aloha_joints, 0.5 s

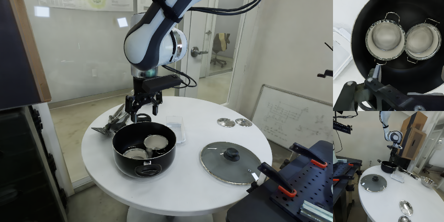R joints 43 33 -16 -109 15 142 9, 563 288 184, 1 1 -100, -15 99 1, 88. Camera 42 555 515, 73 -51 -45, -56 -83 3
[0.745, 0.585, -0.286, -1.908, 0.253, 2.477, 0.159, 1.00]

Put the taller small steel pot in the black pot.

[0.762, 0.560, -0.301, -1.927, 0.232, 2.452, 0.182, 1.00]
